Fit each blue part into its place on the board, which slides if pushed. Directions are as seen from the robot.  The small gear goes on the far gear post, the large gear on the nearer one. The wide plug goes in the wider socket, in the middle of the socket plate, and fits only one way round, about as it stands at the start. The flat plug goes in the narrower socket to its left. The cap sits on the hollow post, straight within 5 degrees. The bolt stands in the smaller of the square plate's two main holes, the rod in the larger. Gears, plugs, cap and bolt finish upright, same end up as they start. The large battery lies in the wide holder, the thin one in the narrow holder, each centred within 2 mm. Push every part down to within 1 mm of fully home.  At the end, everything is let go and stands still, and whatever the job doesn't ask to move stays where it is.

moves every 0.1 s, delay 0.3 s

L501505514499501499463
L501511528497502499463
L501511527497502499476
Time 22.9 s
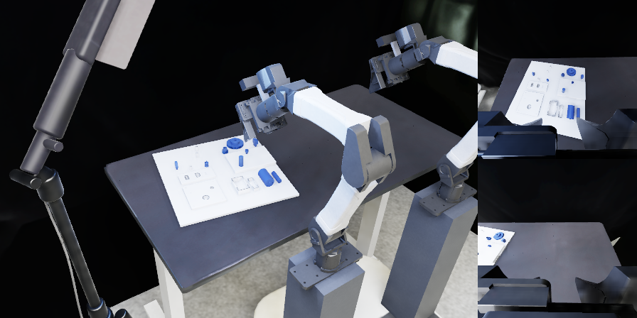C536 R619667577459564565584500554074 L514670510462567563584498554073

L501517532496501498500
L500518532496500498509
L500516537496500498500
L500518540496500498500
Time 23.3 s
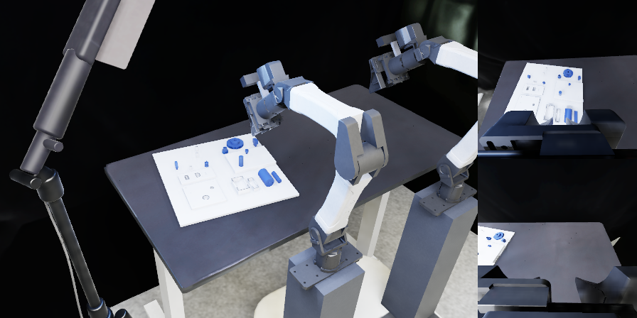C536 R619667577459564565584500554074 L515673517464569563586499550039

L500520540495500498500
L500521539495500498500
L501522540495501498500
L502524539495501497500
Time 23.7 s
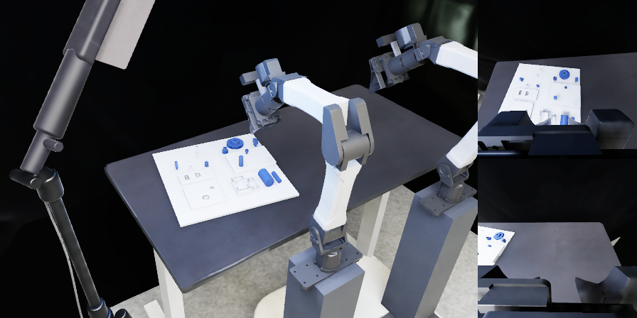C536 R619667577459564565584500554074 L515677529467572561588499548036

L502524538495501497500
L502526537494501497500
L503529536493501497500
L504530534492501497500
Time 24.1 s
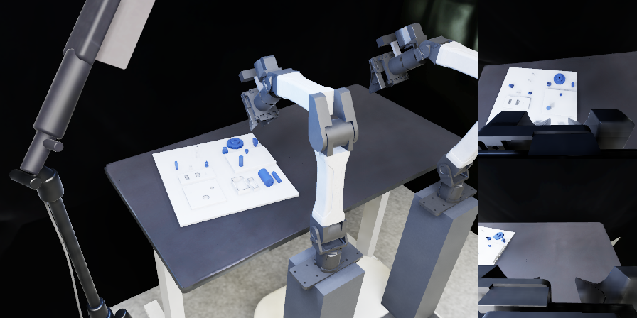C536 R619667577459564565584500554074 L515682543470575559589499546036

L506534531491501497500
L507537529490501496500
L507538526490501496500
L506542524489501496500
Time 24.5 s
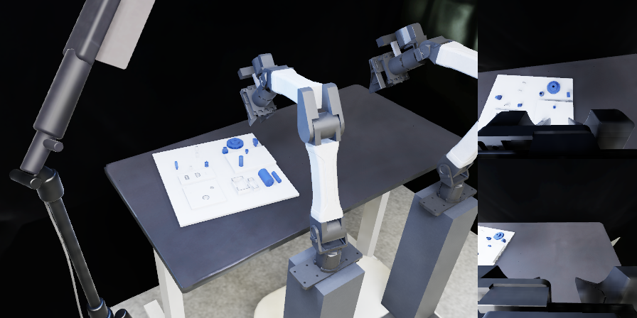C536 R619667577459564565584500554074 L515687557473576559590499543036

L506544520489501496500
L507543516489501496500
L507535506490500496500
L507533500491500496500
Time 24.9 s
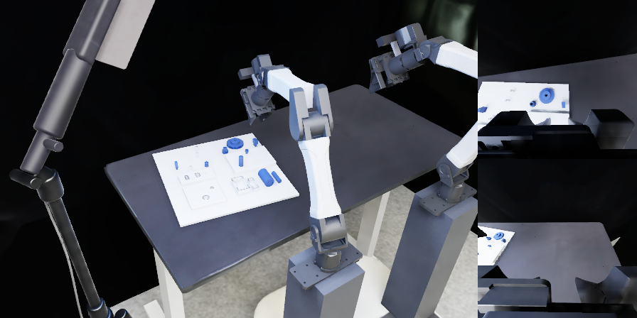C536 R619667577459564565584500554074 L515694569475578557591499541036

L507531497491500497500
L506531499492501497500
L506533500492501497500
L507532497492501497500
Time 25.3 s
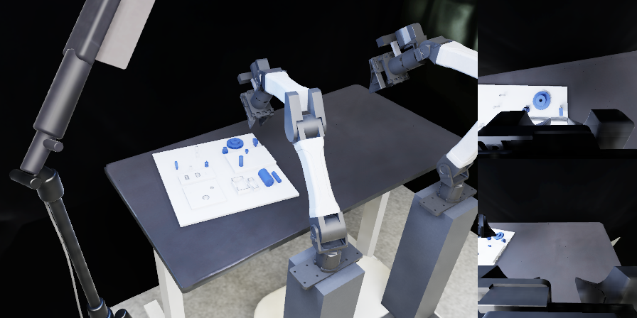C536 R619667577459564565584500554074 L516700572477581554592500540036

L507529495493501497500
L508527495494501497500
L507527495494501498500
L507529494494501498500
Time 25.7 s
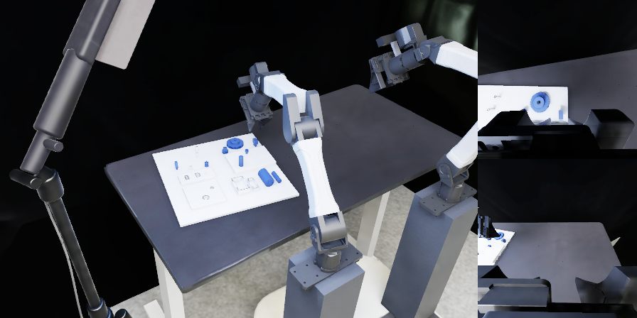C536 R619667577459564565584500554074 L516704574477582552592500540036

L507532495494501498500
L507530495494501498500
L506525496495501498500
L506524496496501498500
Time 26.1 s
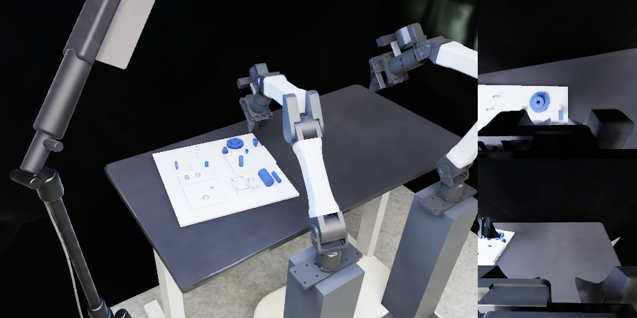C536 R619667577459564565584500554074 L516706573477583552592500540036

L506524496495501498500
L507523495495501498500
L506520495495500498500
L506519495495500498500
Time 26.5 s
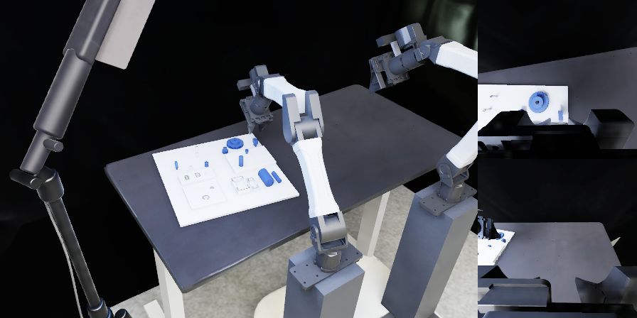C536 R619667577459564565584500554074 L516707573477583552592500540036

L504517496496500498500
L503512496497500498500
L501504497
hold
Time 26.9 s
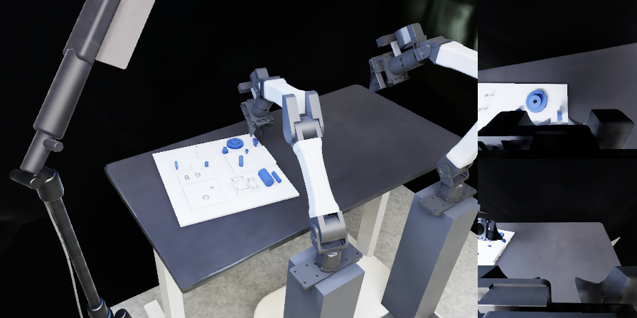C536 R619667577459564565584500554074 L517711573479584549592500539036

L499497500
L499497500
L499497500
L499497500
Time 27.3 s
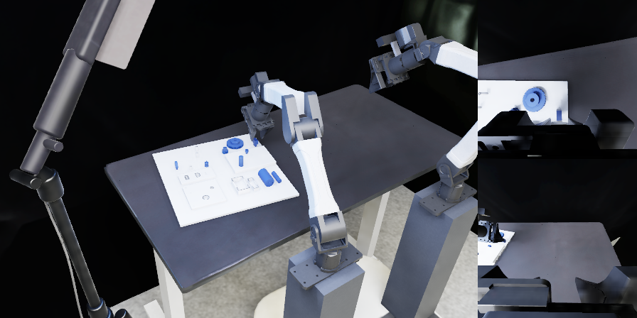C536 R619667577459564565584500554074 L517713572479585548592500540036

L499497500
L499497500
L499497501
L500496501
L500496501
L500497502
L500497501
L500497501
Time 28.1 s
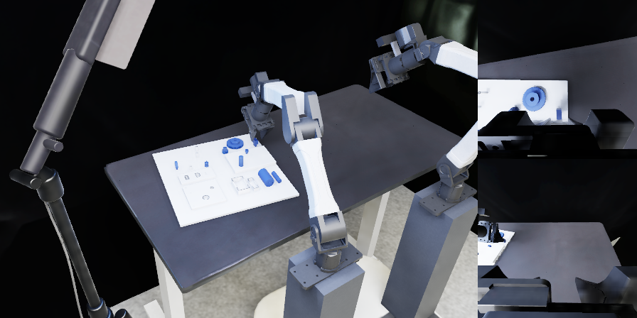C536 R619667577459564565584500554074 L518713572479586548592500540036

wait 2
L498501502
L497504503501499501500
L497507504
L496510504500498501500
L496512505
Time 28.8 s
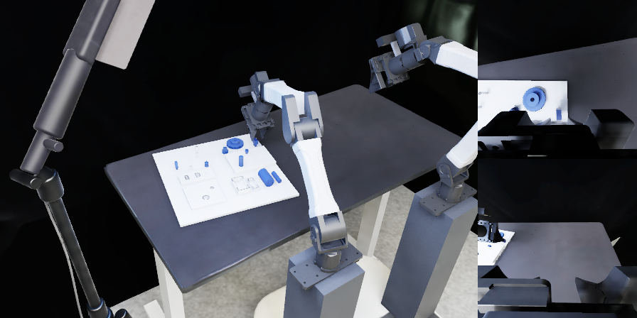C536 R619667577459564565584500554074 L518712572479585548592500540036

L495515505
L496516505
L496514505
L497512505
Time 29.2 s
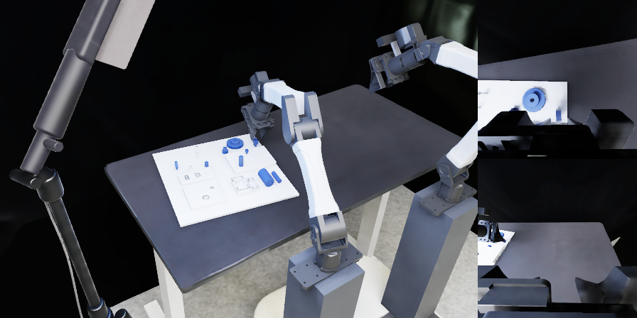C536 R619667577459564565584500554074 L517714573479585548592500540036

L497511504
L497511503
L497511502
L498511502
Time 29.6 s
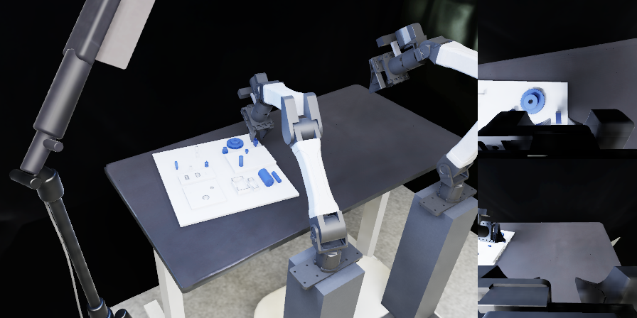C536 R619667577459564565584500554074 L517715573479585548592500540036

L498511501
L499511500
L499509499
L499506498
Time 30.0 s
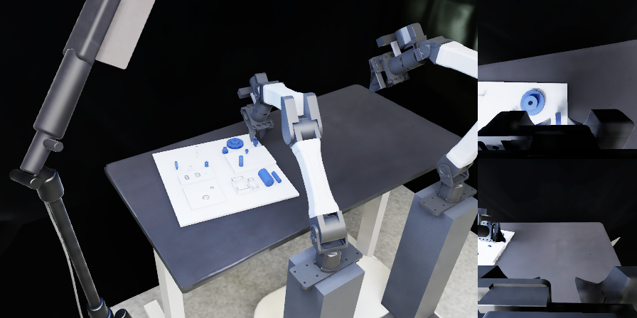C536 R619667577459564565584500554074 L517715574479584549592499540036

L498502498
hold
hold
hold
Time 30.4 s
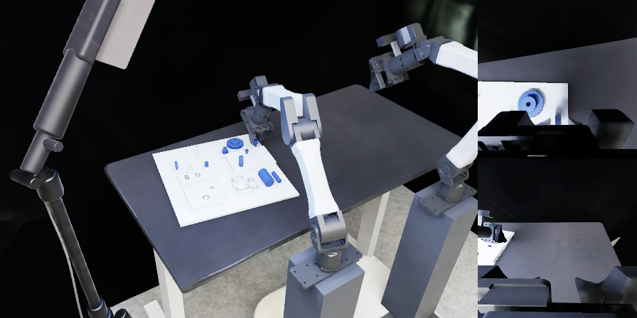C536 R619667577459564565584500554074 L517718574479585548591500540036

hold
L500499500500499500464
L500499500500499500464
L500499500500499500477
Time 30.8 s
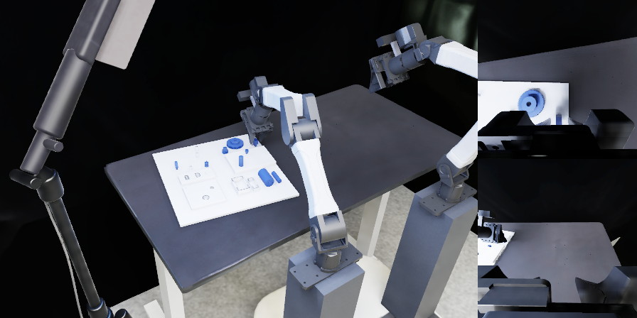C536 R619667577459564565584500554074 L517718574478585548591500541036

L502500500500500499491
L502500500500501499491
L502499500500501499491
L502486500
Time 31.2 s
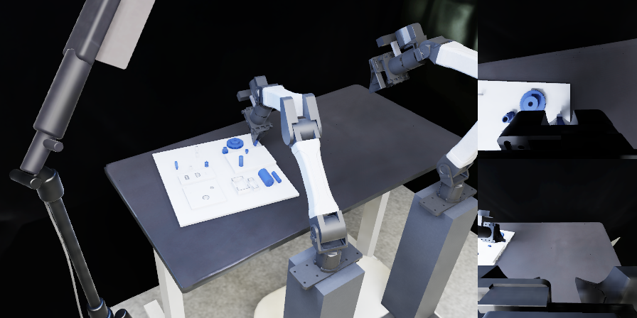C536 R619667577459564565584500554074 L516717574477585548591501542010

L501473500
L496459495500500499491
L491451492501501498491
L483465478499501496491
L474479467497501495491
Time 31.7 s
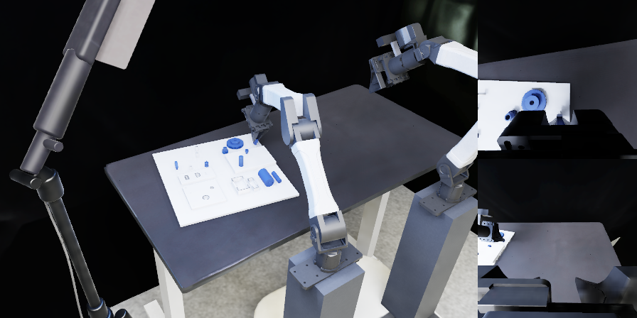C536 R619667577459564565584500554074 L516712575477584548591501542010

L470488460496502495491
L470486460498503495491
L473480465501504496491
L476476471504505496491
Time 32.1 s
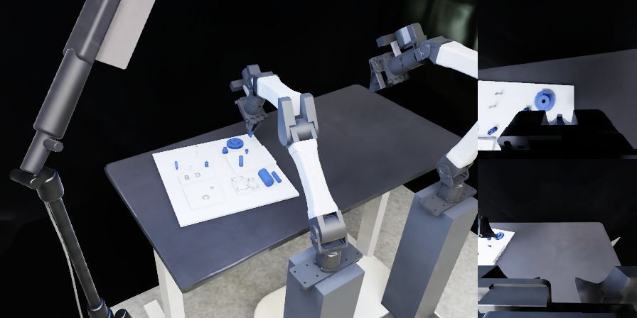C536 R619667577459564565584500554074 L508708568480587546590498544009

L475474472505506497491
L474476472505506497491
L474478472504506497491
L474480471503506497491
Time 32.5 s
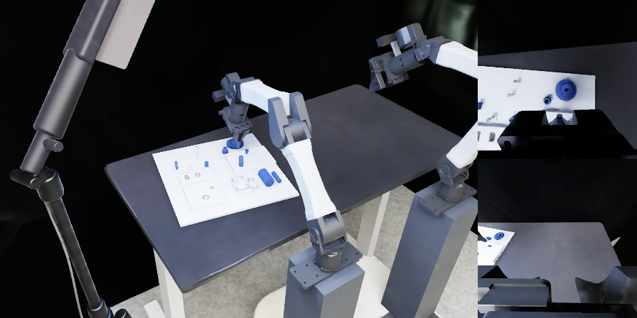C536 R619667577459564565584500554074 L498708557485589543589493545009

L475481469503506497491
L476480470503506497491
L475480470503506497491
L474480470503506497491
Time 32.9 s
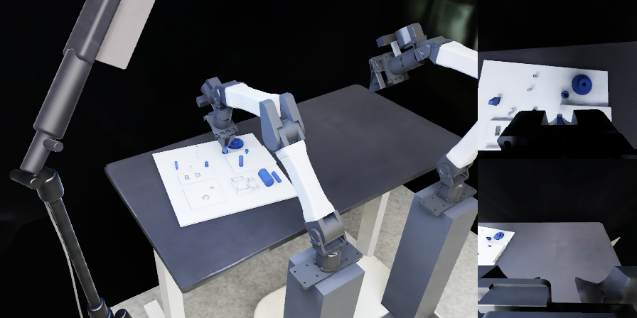C536 R619667577459564565584500554074 L487708547490589544589488544009

L473481473503506497491
L474491474502505497491
L479504475500505495491
L485514476499506494491
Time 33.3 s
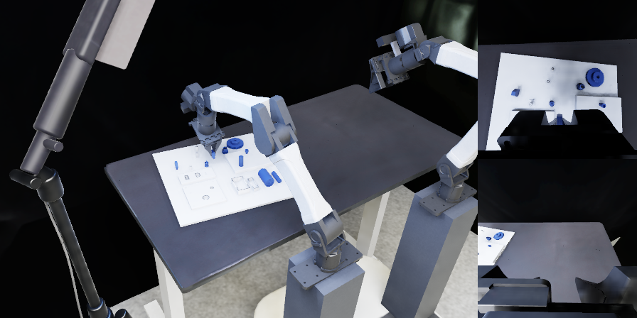C536 R619667577459564565584500554074 L477704537493589546589484543009

L492513482499506495491
L496511489500505496491
L498508495501505498491
L498508498502504498491
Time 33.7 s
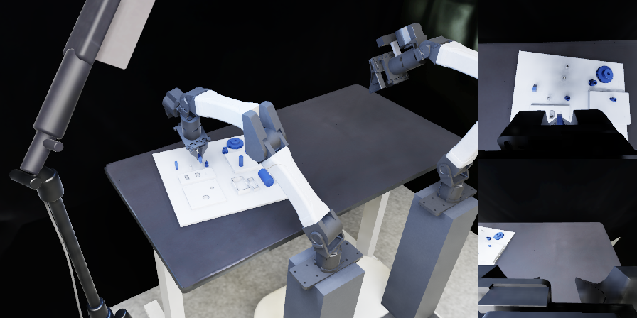C536 R619667577459564565584500554074 L469707529498589545588481542009

L499510499501504498491
L499511499501503498491
L498511499501503499491
L498508499
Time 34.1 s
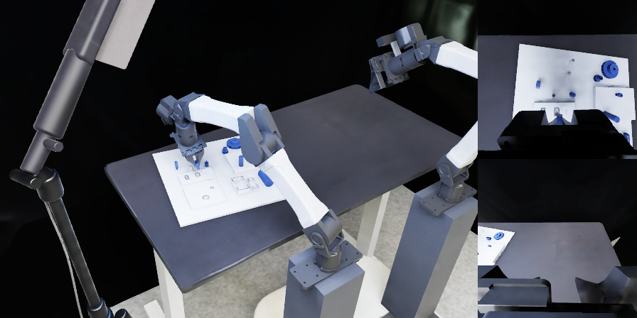C536 R619667577459564565584500554074 L468709527500589546589479541009

L497508499
L497509501
L497508501
L497505502
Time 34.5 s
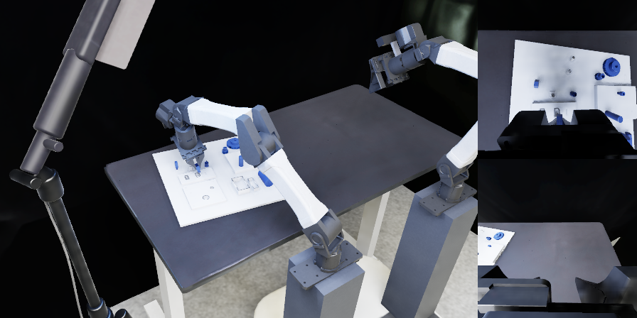C536 R619667577459564565584500554074 L468712527502589545589478540009

L497502502
L496500502
L497500502
L497500502
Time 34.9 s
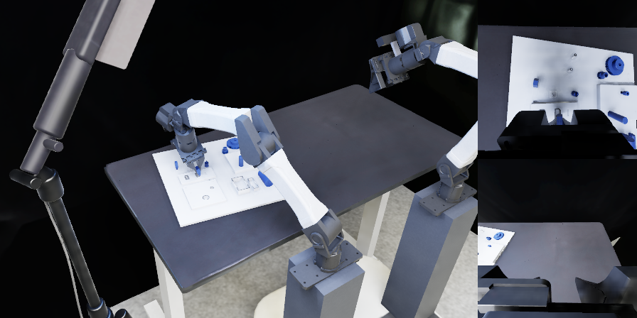C536 R619667577459564565584500554074 L468714527503589545589478540009

L498500501
hold
hold
hold
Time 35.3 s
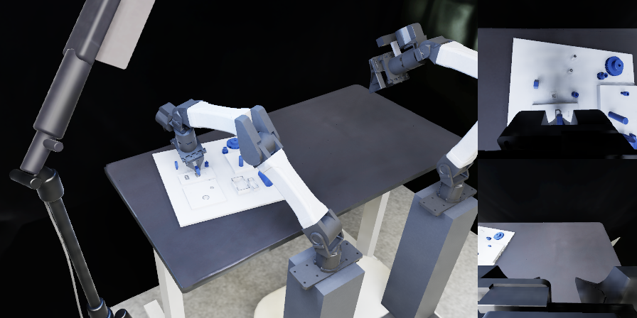C536 R619667577459564565584500554074 L468714527502589546590478539009

hold
hold
L501502501
L502504502
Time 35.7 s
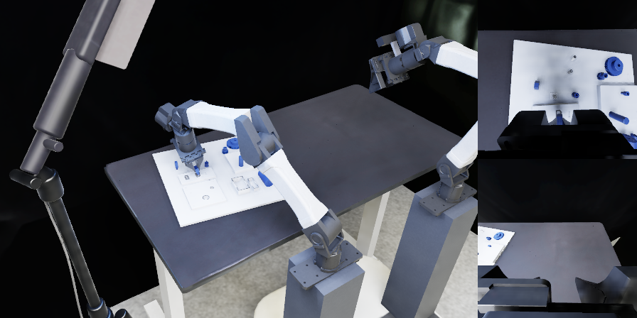C536 R619667577459564565584500554074 L467714527502589546590478538009

L502505502
L502506502
L501503502
L500503501
L501502501
L501502500
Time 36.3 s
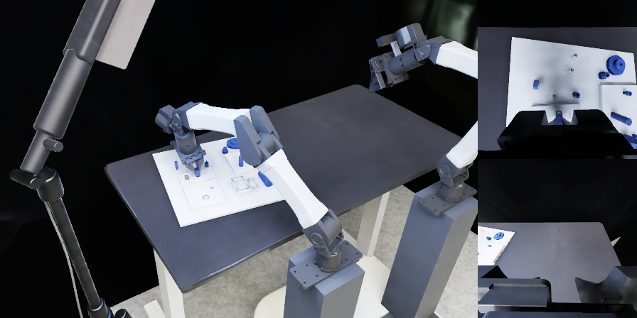C536 R619667577459564565584500554074 L467716527503588547590477538009

L501502500
L501503499
L501502499
L501502499
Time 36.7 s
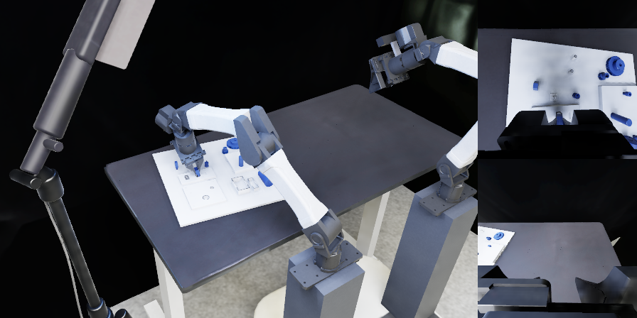C536 R619667577459564565584500554074 L467716527503588547590477537009

L501502499
L500502499
L494501498499499502491
L487501498499499504491
L483500499500499506491
L480499500500499508491
L478498500500498508491
L477497499500498509491
L477497500500498508491
L478497500500498508491
L484496504502499511491
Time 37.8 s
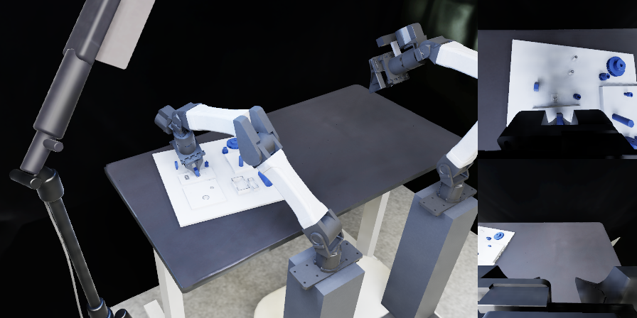C536 R619667577459564565584500554074 L467716528502588548590477537009

L490495508503500513491
L490494508503500517491
L487492506503500521491
L488493505502499521491
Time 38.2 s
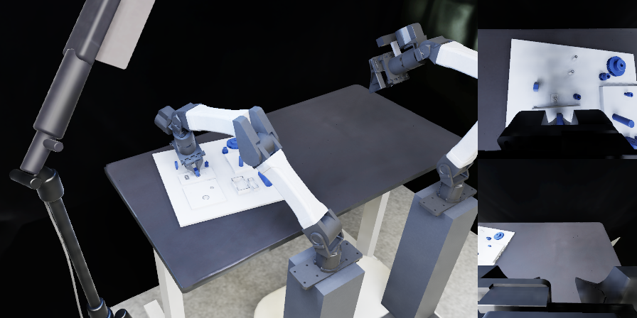C536 R619667577459564565584500554074 L467717528502587549590478537009

L490494504501499521491
L493497503500499517491
L496499501499499513491
L498501499498499508491
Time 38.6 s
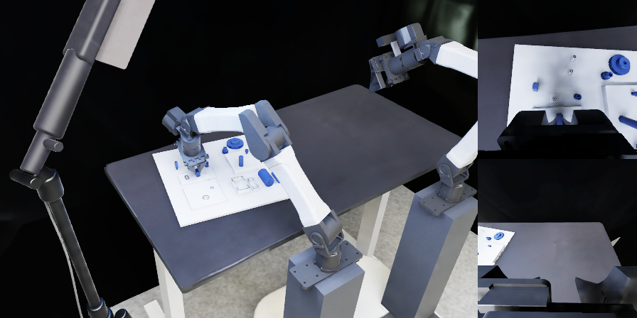C536 R619667577459564565584500554074 L467718528491585551593489536009

L500504497497499505491
L501507496496499502491
L502509495495499501491
L504511494494499500491
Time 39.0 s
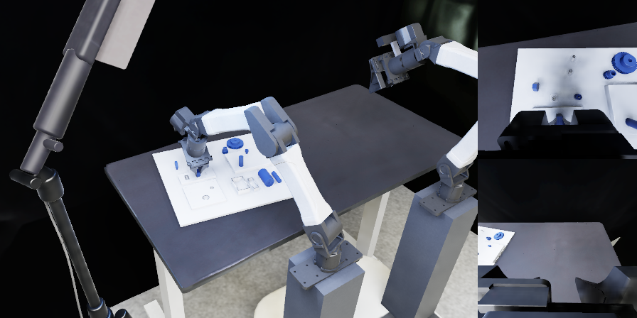C536 R619667577459564565584500554074 L468718528484584552593496536009

L505513493494499499491
L506516491493499499491
L506515491493499499491
L506515492493499499491
L506515492493499499491
L506515492493499499491
L506515492493499499491
L506515492493499499491
L506515492493499499491
L506515491493499498491
L503507496497499499491
L500499500500500500491
L500498500500500500518
L499497499500500500518
L500485500500500500518
L500473500
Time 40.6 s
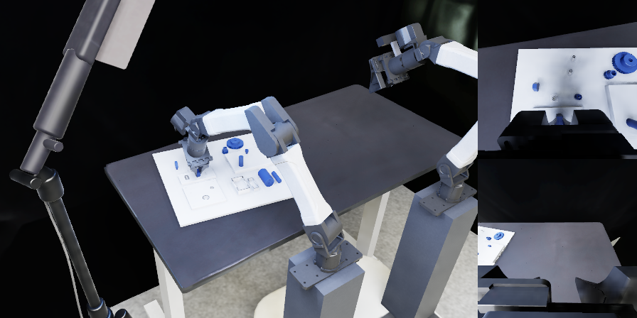C536 R619667577459564565584500554074 L468718528484584552593496536010

L499456502
L497441503
L485448509503501503506
L476466512503502503506
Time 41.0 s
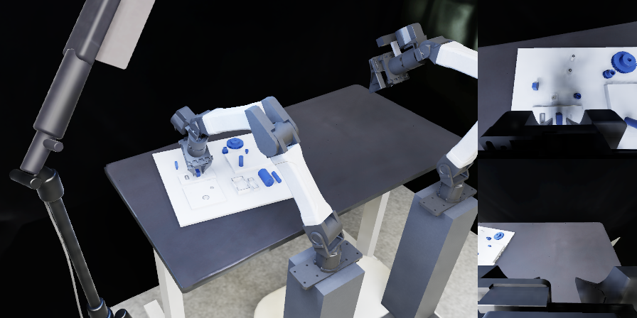C536 R619667577459564565584500554074 L468715528484585551593496536028

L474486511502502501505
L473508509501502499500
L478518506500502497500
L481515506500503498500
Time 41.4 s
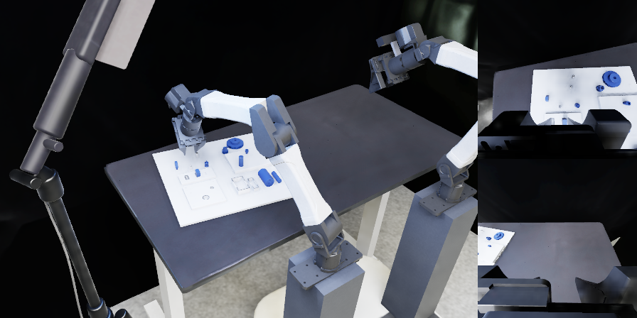C536 R619667577459564565584500554074 L459699534478579558594501534033

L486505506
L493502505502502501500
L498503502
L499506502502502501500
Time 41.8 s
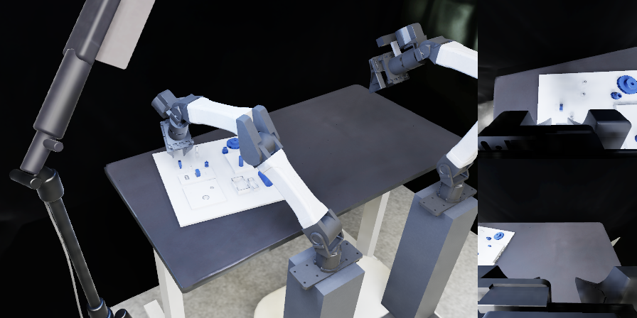C536 R619667577459564565584500554074 L450707537480579558594499533033

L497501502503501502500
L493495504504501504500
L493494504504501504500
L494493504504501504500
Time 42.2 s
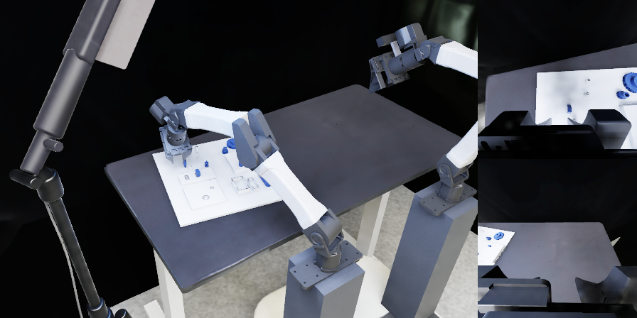C536 R619666577459564565584500554074 L451712537483580558595497532033

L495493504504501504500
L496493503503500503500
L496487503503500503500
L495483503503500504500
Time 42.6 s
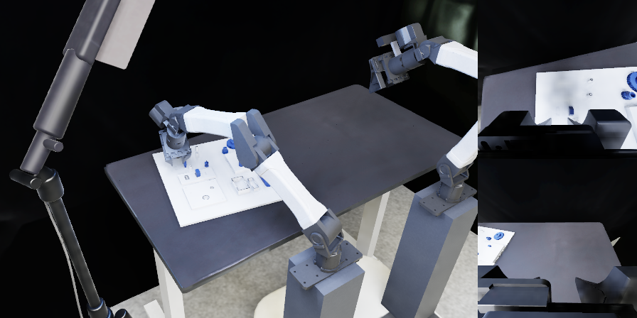C536 R619666577459564565584500554074 L450716537483579559595497531033

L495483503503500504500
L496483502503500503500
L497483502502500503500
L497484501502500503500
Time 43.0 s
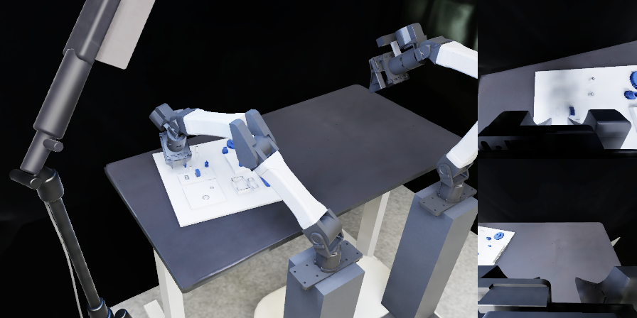C536 R619666577459564565584500554074 L450717537482579559595498531033

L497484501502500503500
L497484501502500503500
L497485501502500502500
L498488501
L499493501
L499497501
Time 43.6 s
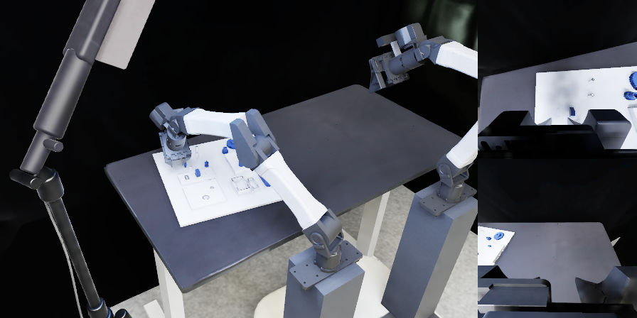C536 R619666577459564565584500554074 L450714537481578560595499531033

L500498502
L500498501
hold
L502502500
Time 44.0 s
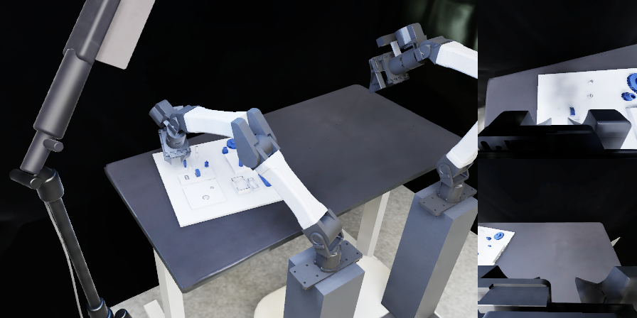C536 R619666577459564565584500554074 L449713538480577561595499531033

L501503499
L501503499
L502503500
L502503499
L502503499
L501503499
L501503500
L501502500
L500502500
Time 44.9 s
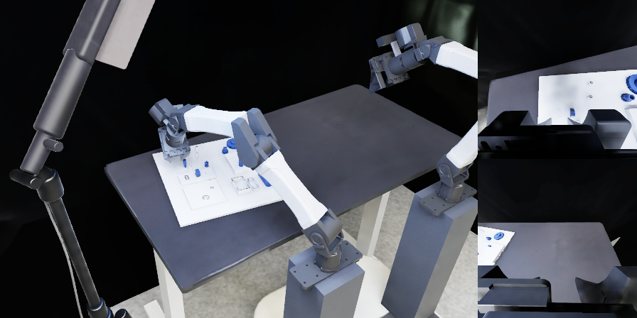C536 R619666577459564565584500554074 L449712538480577561595499531033

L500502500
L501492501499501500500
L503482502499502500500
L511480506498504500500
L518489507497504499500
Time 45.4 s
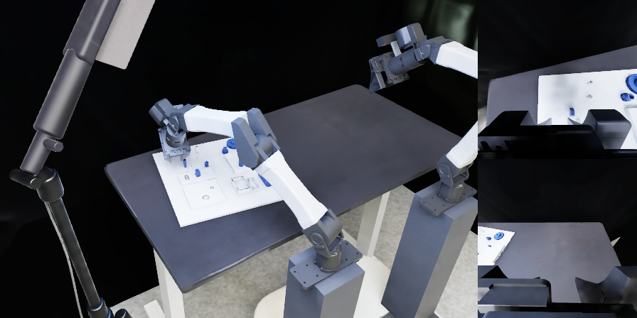C536 R619666577459564565584500554074 L449712537481577561595499531033

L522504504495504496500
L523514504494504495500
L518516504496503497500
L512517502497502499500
